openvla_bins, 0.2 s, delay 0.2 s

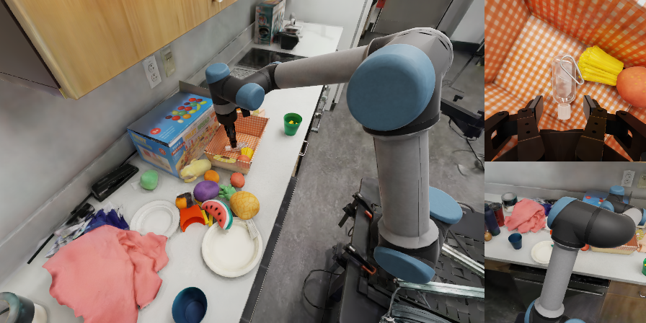R -40 -87 911, 13 64 76, 22 73 -65, 50. Camera 685, 0 -67 -74

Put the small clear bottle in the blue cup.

128 130 130 128 128 128 150
